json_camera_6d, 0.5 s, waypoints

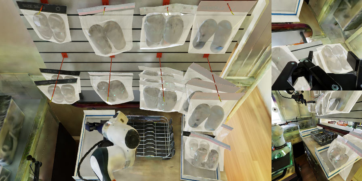R -209 165 1033, -58 -4 81, -82 4 -58, 68. Camera 1504, 0 -59 -80
{"arm": {"position": [-0.209, 0.165, 1.033], "rotation": [0.008, 0.998, 0.056, -0.816, 0.039, -0.577], "gripper": 0.068}}

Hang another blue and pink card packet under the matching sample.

{"arm": {"position": [-0.084, 0.225, 1.130], "rotation": [0.139, 0.969, -0.206, -0.988, 0.121, -0.097], "gripper": 0.068}}
